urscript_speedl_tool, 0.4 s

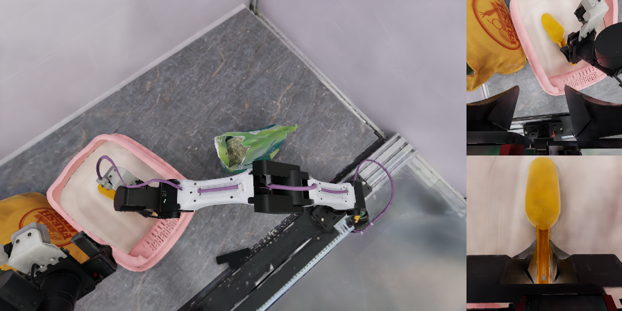R -287 769 70, -70 70 15, 41 21 89, 21. L -307 562 -68, -33 78 54, 84 -2 54, 82. Camera 801, 0 96 27, 100 0 0

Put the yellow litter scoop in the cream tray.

speedl(in_tool([0.002, -0.002, 0.000, 0.01, 0.02, 0.00]), a=5) # right
rq_move(255) # right
speedl(in_tool([0.000, 0.000, 0.000, 0.00, 0.00, 0.00]), a=5) # left
rq_move(0) # left
